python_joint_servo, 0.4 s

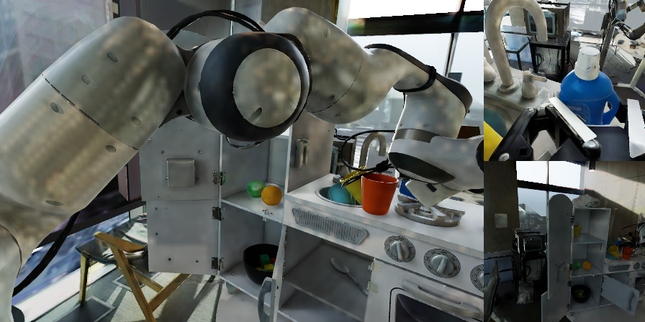R joints -37 42 1 -72 83 135 74, 783 -419 510, 90 22 -37, 24 -97 0, 70. Camera -79 -350 712, 86 46 -23, 48 -88 4
arm.servo_j([-0.651, 0.731, 0.017, -1.265, 1.449, 2.348, 1.294])
arm.gripper.move(0.070)

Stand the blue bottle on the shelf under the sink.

arm.servo_j([-0.758, 0.381, -0.048, -1.654, 1.464, 2.195, 1.219])
arm.gripper.move(0.029)
